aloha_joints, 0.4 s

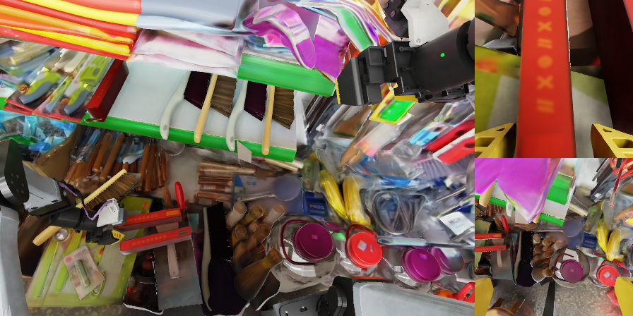R joints -13 76 98 -84 -7 -10, 270 -275 311, 48 1 -88, -2 -100 -3, 93. L joints 15 172 92 -27 38 112, 345 218 -270, -4 -66 -75, -100 3 3, 54. Camera 49 16 537, 51 -23 -83, -22 -97 13
[0.266, 3.005, 1.614, -0.463, 0.671, 1.960, 0.58, -0.236, 1.331, 1.711, -1.465, -0.122, -0.177, 1.00]

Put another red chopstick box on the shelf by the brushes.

[0.266, 3.008, 1.609, -0.424, 0.703, 1.938, 0.59, -0.236, 1.331, 1.711, -1.465, -0.122, -0.177, 1.00]
